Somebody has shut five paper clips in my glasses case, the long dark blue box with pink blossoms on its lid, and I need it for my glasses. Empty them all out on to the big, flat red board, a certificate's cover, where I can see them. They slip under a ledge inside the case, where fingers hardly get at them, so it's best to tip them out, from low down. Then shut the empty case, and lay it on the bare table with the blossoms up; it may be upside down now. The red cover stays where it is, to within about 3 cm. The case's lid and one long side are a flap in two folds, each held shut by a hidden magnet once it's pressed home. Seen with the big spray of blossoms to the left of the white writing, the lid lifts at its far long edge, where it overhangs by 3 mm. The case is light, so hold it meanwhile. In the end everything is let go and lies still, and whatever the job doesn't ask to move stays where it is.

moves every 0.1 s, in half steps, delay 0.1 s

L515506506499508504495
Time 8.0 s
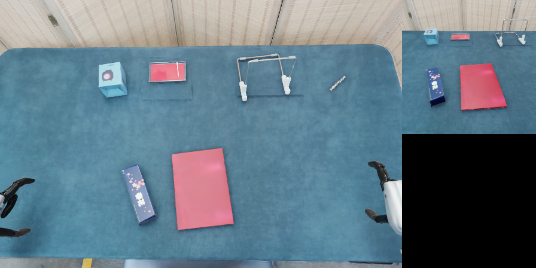C567 R593663285461580546496449586104e606595207 L392668277555580525511464593105e364591209

L529512511498514507495
L560524520496528514487
L580534526494540521488
L598538528493548523500
L601542525494548525500
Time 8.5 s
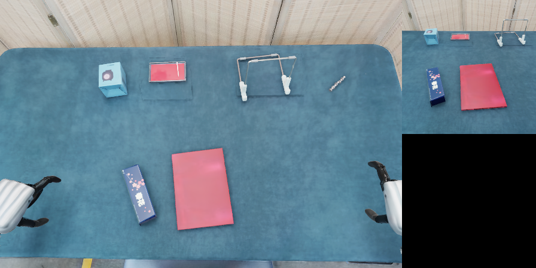C567 R593663285461580546496449586104e606595207 L407674283547588508540471587090e366591219

L604544522493550523500
L606546521491550522500
L608544518491552522500
L609544516493552522500
L602544514494550521500
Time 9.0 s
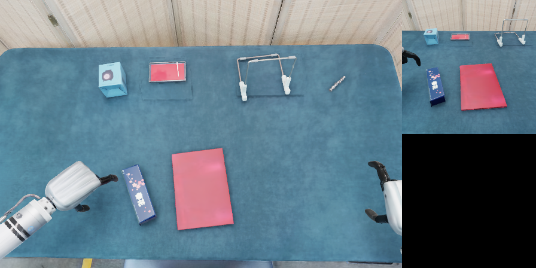C567 R593663285461580546496449586104e606595207 L434686288526595485578488561090e376591238

L599542511494548519500
L572532507494536515500
L549520502498524511500
L519512500500512506500
L506504498
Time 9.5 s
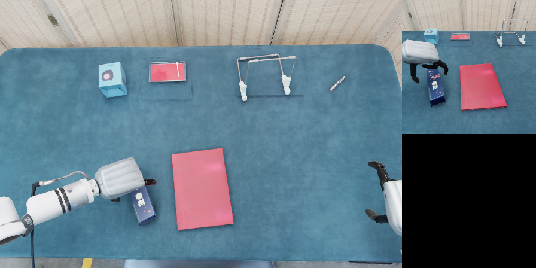C567 R593663285461580546496449586104e606595207 L450692290510597477592499538090e388592251

L497504499
hold
hold
L501510496
L502518493
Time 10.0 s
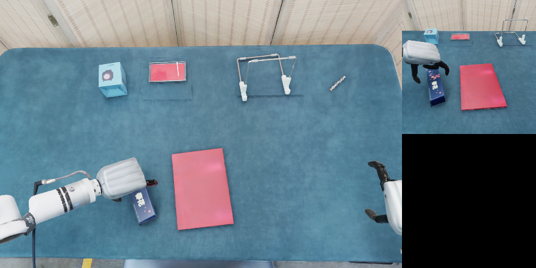C567 R593663285461580546496449586104e606595207 L450693290510597477593499538090e389594251

L502530489
L502538489
L502534489
L503526490
L501514496500500500460
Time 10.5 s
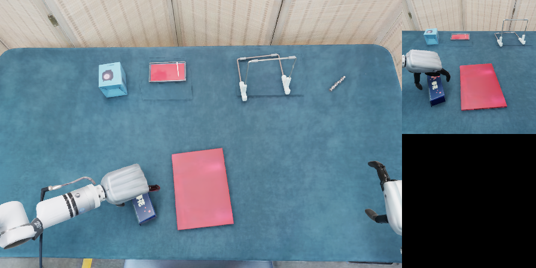C567 R593663285461580546496449586104e606595207 L451700288510597477592500538090e390599250

L499506498500500500460
L500500500500500500471
L500500500500500500486
L500500500500500500487
L500500500500500500487
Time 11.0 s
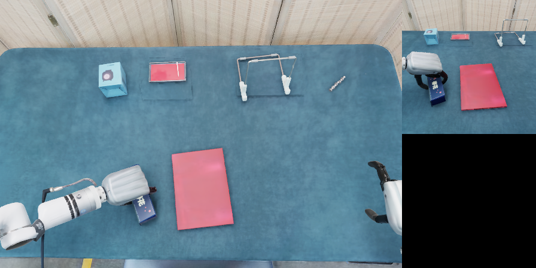C567 R593663285461580546496449586104e606595207 L451701288510597477592500538049e391600251

L500500500500500500487
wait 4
L501494508
L501486515
L501472529498498501490
L505462539496496499490
R489508504496506506500 L515456539487484494490
R477518508491512510500 L524454532478474493490
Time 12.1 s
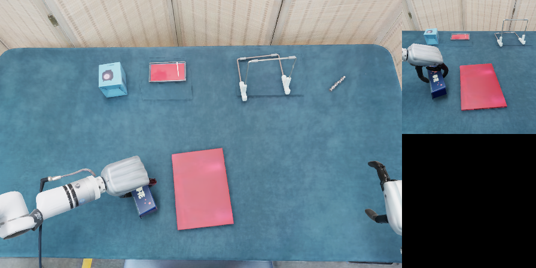C567 R593664285462580546498450587104e605596208 L452695294513595471590501543049e392594253

R449532517484524520485 L530456526471466489490
R429544522479534530485 L536456524466462486490
R406548521479536543495 L534462520464460487490
R403548520479536545500 L534462520464462487490
R398544518481534549500 L532466514463460485490
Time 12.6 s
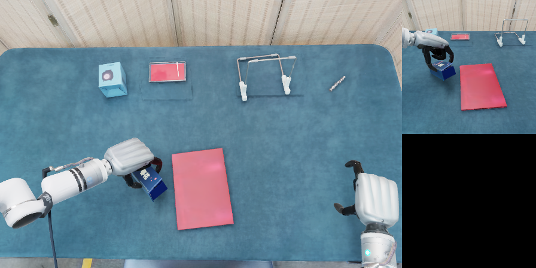C567 R578675289455578544534470589091e602605212 L460684298537579451571509570048e395585256

R396540516484532552500 L530468513464462487490
R394536513484528554500 L530472509461462486490
R395532508484526554500 L530476509461462486490
R396524506485522556500 L529478505461462484490
R394520504486518558500 L528480501461462486490
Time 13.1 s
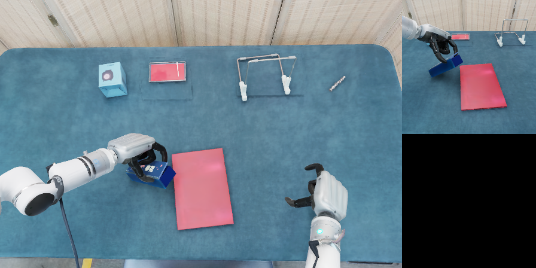C567 R553684292434558548563507578091e593620219 L468678301565554446546529584048e398579258

R397514501486512558500 L525484500461464486490
R398510499486510560500 L526486502461464484490
R402504497486508558500 L522488503459464486490
R405500494484508558500 L527488499459464486490
R407494493484506558500 L527490497461464486490
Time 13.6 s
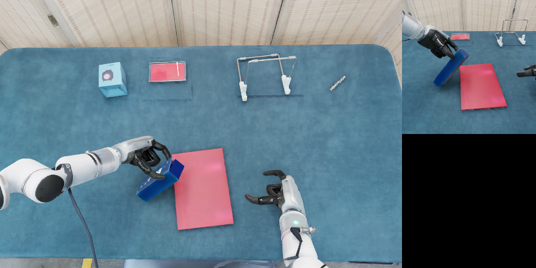C567 R528685292417524550555549568091e588625219 L474674301587525458522555580048e403577259

R410490490483504556500 L522492497461464486490
R412484490481502557500 L520494497459464486490
R414480489479500558500 L522494497459464486490
R422476488481500555500 L526492495461466486490
R429474490481500551500 L524494496464470487490
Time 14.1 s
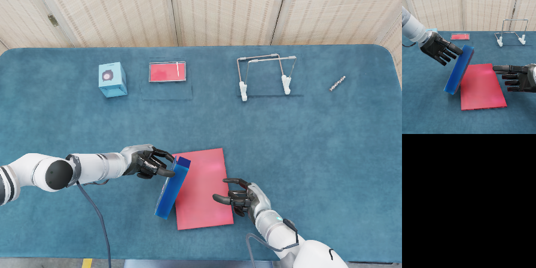C567 R504681289414489550522580555091e588626218 L479673301599502486507579560048e406576261

R447480493487500536500 L516496497473478490490
R465486497491500524500 L514494497480486492490
R483494499496500512500 L508496499490492497490
R494498500 L504496501
L504498499
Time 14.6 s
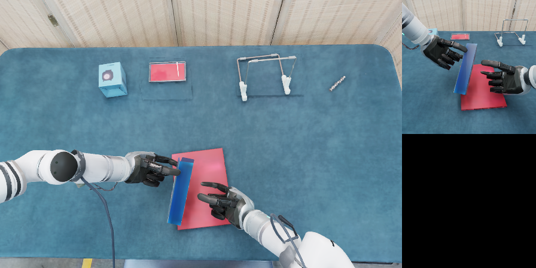C567 R497678288418476552505587549091e588626219 L481673300600497497504587549048e408576261

L501498504
L503498501
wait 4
R494500500501500502500 L502496506
R490500501501498504500 L503494509
R482500504503496503496 L506488519
R476500504505494503500 L508482525
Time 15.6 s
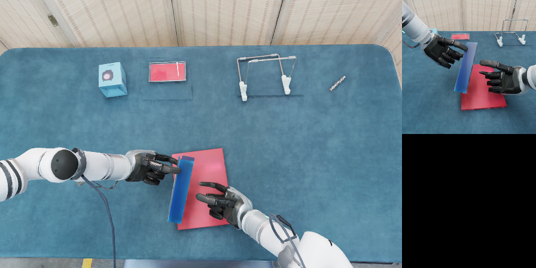C567 R495679288418474550504586550090e587627219 L482671302600497498504587549048e409576262

R470498504506494504500 L510480528
R470498504504494505500 L512482528
R470498506 L511486520
R468496506 L508490512
R474494505 L504496505
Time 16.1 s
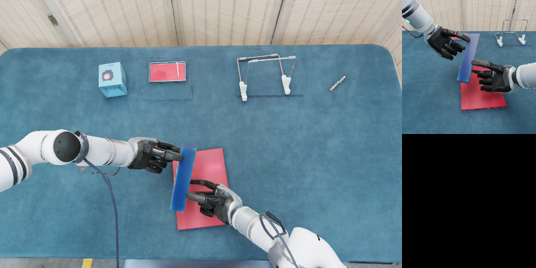C567 R487678289416471546500585552088e584629222 L483667308600497498504587549048e411576262

R480494505
R491498503501500502460
R497498503501500502460
R501500502500500500476
R500498500500500500487
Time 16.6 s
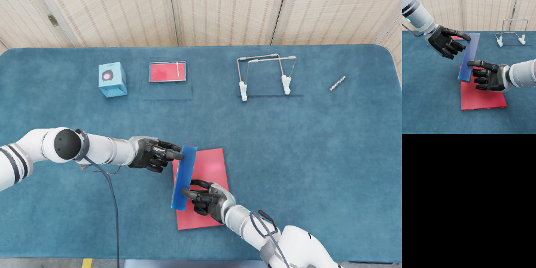C567 R485678290416470546499585553050e581630223 L484667309600496498504587549048e412576262

R500498500500500500487
R501498502500500500487
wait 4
L499500498500500500540
L499500498500500500540
L499500498500500500527
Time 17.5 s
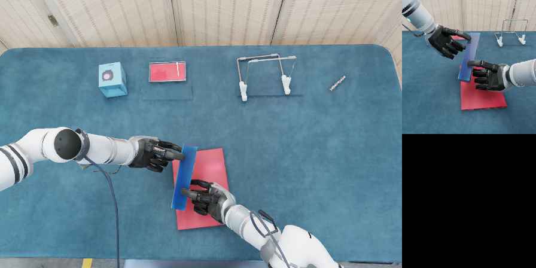C567 R485678290416471546499585552050e581630224 L484667308600496498504587549074e412576262

L500500500500500500511
L500500500500500500506
hold
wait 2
L482504496
L466506493
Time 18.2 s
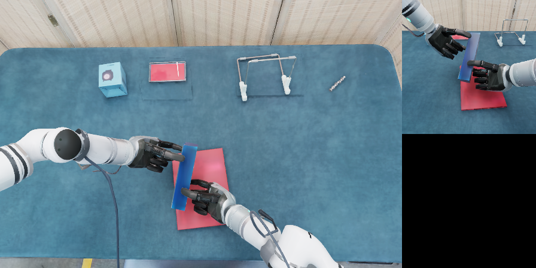C567 R485678290416471546499585553050e581630224 L483667308600496497505587549082e410576262

L454516471503496501500
L457522449503494501500
L466532436503494503500
L475534439506494504500
L486532441506494504500
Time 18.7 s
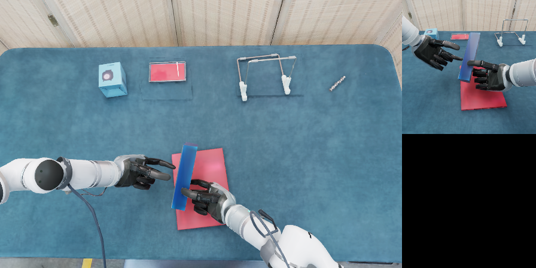C567 R485678290416471546499585553050e581630224 L474673295600498501502586551082e404574260

L493528448503494503500
L517514469
L535506484
L533494491
L517492488
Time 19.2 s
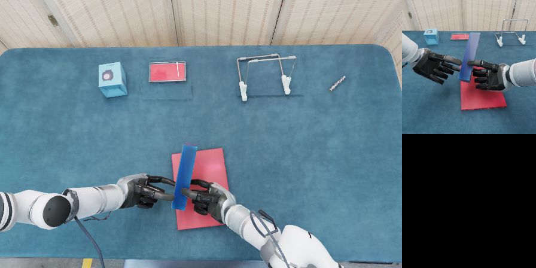C567 R485678290416471546499585553050e581630224 L478676287600499503499585553082e409572261

L505488490
L502482487
L502484487
R504508501 L504488488
R508510499 L497490491
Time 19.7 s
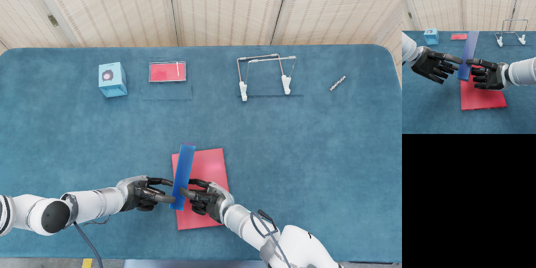C567 R484676290416469545497584553050e581630224 L477674286600500505498585553085e410568260

R509512501 L489490493
R511516502 L480492496
R514518504498502494490 L474492498
R516518503498504494490 L469506508
R511514502 L466520518
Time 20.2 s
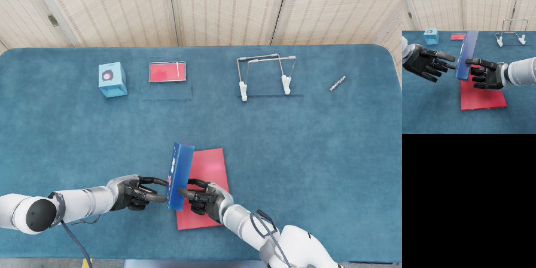C567 R484677290416470546499585553050e581630224 L471673287600499504499585553085e402569258

R504506499 L443522526
L426516525
L433508521
L450504515
L479500505
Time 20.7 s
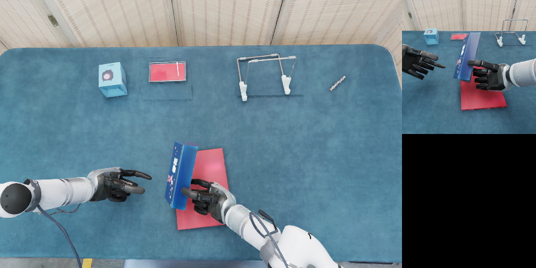C567 R485678290416471546500585553050e581630223 L457676292600499503499585553085e390575253

L492500503
hold
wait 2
R509506490496494493490
R517510482493488485490
R536516469488478470490
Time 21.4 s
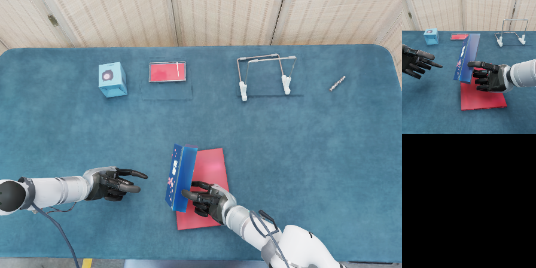C567 R486679288414476544501587550050e583624228 L456676292600499503499585552085e388576251

R549520458484470459490
R563516462488462451490
R568510469493456449490
R568502481500454451490
R568498490505454454490
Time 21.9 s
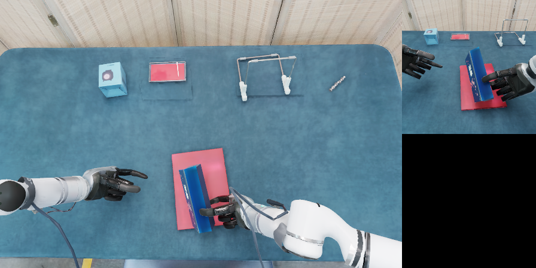C567 R501684276402517510520587545050e585602244 L456676292600499504499585552085e388576251

R564494502512456456490
R559492507515454457490
R553490512518452458490
R548492517521454461490
R541498526517452463490
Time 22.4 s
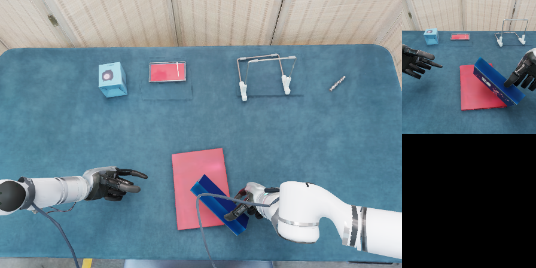C567 R516683277419553476526570566050e577586253 L456676292600499504499585552085e388576251

R537504534510452461490
R528502545506454462490
R518500547504454463490
R508492550506456462490
R504484549509456463490
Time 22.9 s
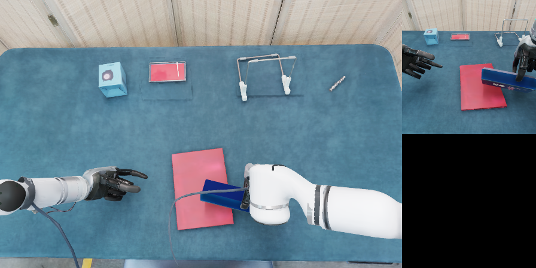C567 R524684286459577452516558580050e563581260 L456676293600499504499585552085e388576251

R495476548511454465490
R493472547514452466490
R484470546518452466490
R481470542521452468490
R476474536523450473490
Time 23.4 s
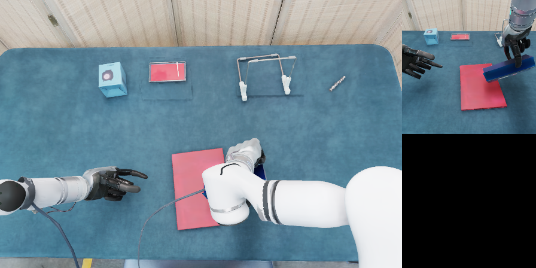C567 R522677298507589455495545589050e548578263 L456676293600499504499585552085e388576251

R477476531524452477490
R484480520527458487490
R486484515528462497490
R494490506529466505490
R501492504530470513490
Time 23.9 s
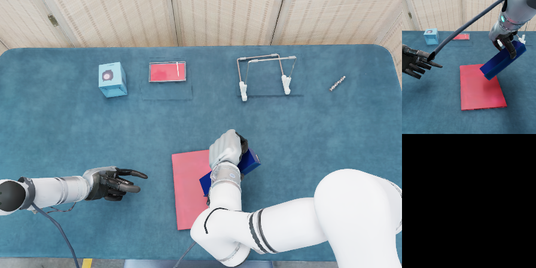C567 R517673303524596486465522591050e545579263 L456676293600499504499585552085e388576251

R506496498528472514490
R505498496529472516490
R507500496529476518490
R510502492528478520490
R515504489527486525490
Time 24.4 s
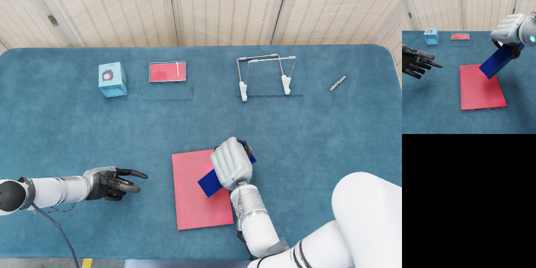C567 R517672302508598516442491581050e557591261 L456676292600499504499585552085e388576251

R518504485529492528490
R520506483529494530490
R519508481529496530490
R519512481529498528490
R517512482528498526490
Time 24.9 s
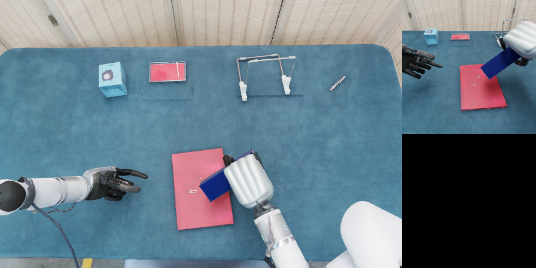C567 R520673298479589540444455570050e566611253 L456676292600499504499585552085e388576251

R514512485526496521490
R511510488522496516490
R507504496513496508490
R503500501507496502490e518512479
R500494513489498493490e527466512
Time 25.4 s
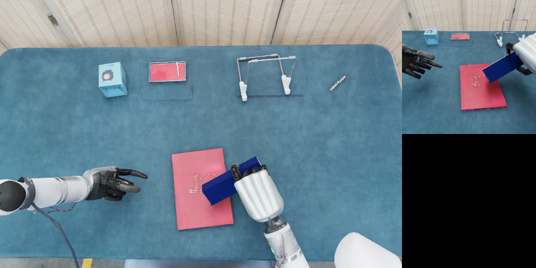C567 R521675295466579551448439560050e569620246 L456676292600499504499585552085e388576251

R503492522473502484490
R496482533465502478490
R493482536460502476490
R491482535460500476490
R491484535464500476490
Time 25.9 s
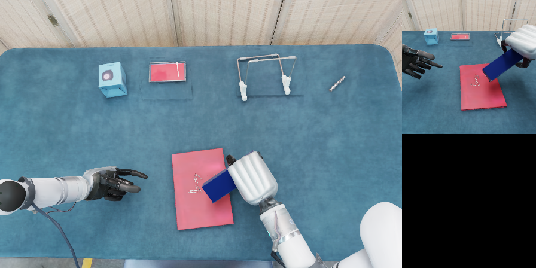C567 R521675301484596521441474576050e570601255 L456676292600499504499585552085e388576251

R491486529477500481490
R493486522485500486490
R496490512494500494490
R498490511
R500494506
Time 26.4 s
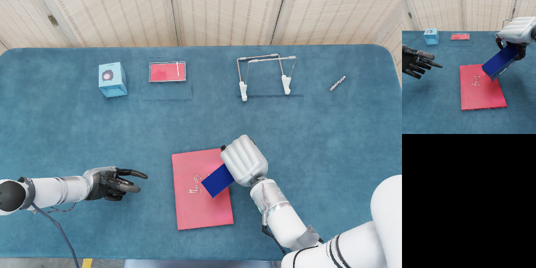C567 R520674304494600507439491579050e565584260 L456676292600499504499585552085e388576251

R499496504
R499494504
R500494506
R499496504
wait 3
R501498497506500504490
R502498493513498508490
